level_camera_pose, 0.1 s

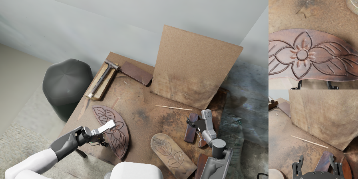R 383 1099 416, -17 58 80, 98 0 20, 70. L -157 1268 337, 32 93 19, 50 1 -87, 70. Camera 1292, 2 88 48, 100 -2 0
R596775354483558580598500520070 L461817334532593519550501413070

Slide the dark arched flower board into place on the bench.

L467817336531593521556500417070
